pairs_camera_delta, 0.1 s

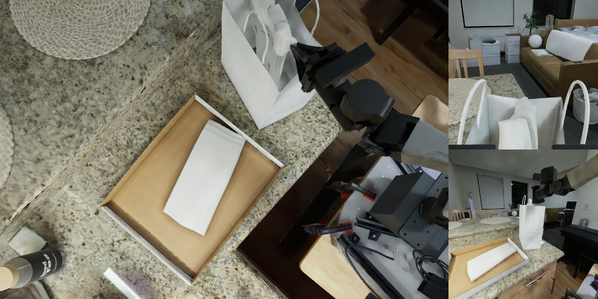R 142 -198 742, -51 -84 19, 86 -51 5, 7. Camera 1066, 0 -13 -99

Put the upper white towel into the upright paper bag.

position x=+1 y=+8 z=+3 rotation rx=-0.3 ry=+0.2 rz=+0.0 grip=-7
